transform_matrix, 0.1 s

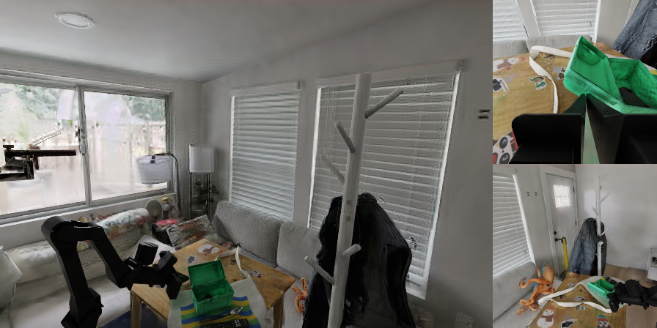R 338 1 82, 90 -18 -39, -19 -98 0, 1. Camera -108 -745 653, 70 70 -15, 71 -70 4
matrix: 0.384 -0.192 0.903 0.338 -0.073 -0.981 -0.178 0.001 0.921 0.002 -0.391 0.082; gripper: 0.001

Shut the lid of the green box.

matrix: 0.377 -0.194 0.906 0.336 -0.074 -0.981 -0.179 -0.009 0.923 0.000 -0.384 0.104; gripper: 0.003
